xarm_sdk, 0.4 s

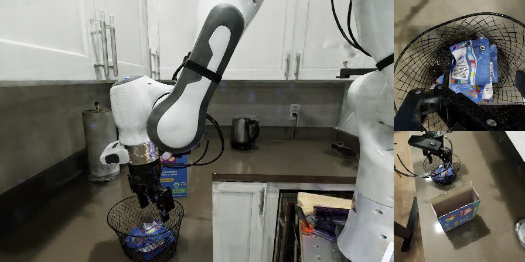R 497 80 107, -3 -20 -98, -94 33 -4, 80. Camera 204 519 447, 36 -90 -23, -93 -37 0
arm.set_servo_cartesian([497.1, 80.2, 106.6, -177.4, -11.6, -110.1])
arm.set_gripper_position(780)

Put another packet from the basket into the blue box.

arm.set_servo_cartesian([504.6, 72.9, 66.0, -176.1, -11.1, -111.1])
arm.set_gripper_position(772)
